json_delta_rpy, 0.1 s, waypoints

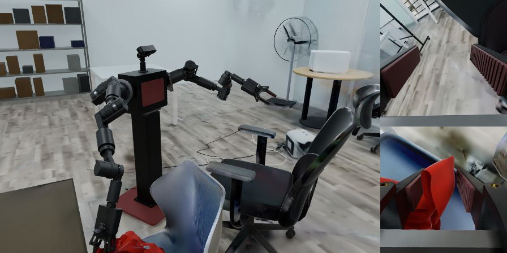R 560 -968 518, 13 -51 -85, -99 -11 -9, 41. L 740 365 907, 91 3 -41, -21 -83 -52, 70. Camera 1330 -1475 1393, -53 78 -34, 83 56 0

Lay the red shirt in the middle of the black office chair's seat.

{"right": {"position": {"x": 0.2, "y": 0.5, "z": -1.1}, "rotation": {"roll": -0.1, "pitch": 0.1, "yaw": -0.5}, "grip": 0.00}, "left": {"position": {"x": 0.6, "y": 1.9, "z": 1.7}, "rotation": {"roll": -0.4, "pitch": 0.2, "yaw": 0.0}}}
